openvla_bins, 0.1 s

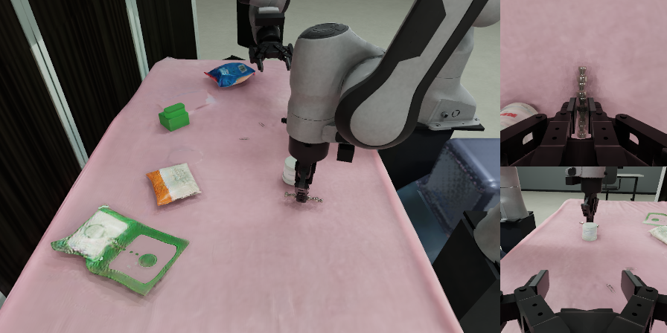R 75 -299 960, 13 82 -55, -99 8 -11, 74. L 110 54 675, 1 77 64, -26 62 -74, 11. Camera 507, 0 -77 -64

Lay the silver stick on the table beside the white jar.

128 128 128 128 128 128 221 128 129 128 128 128 128 0
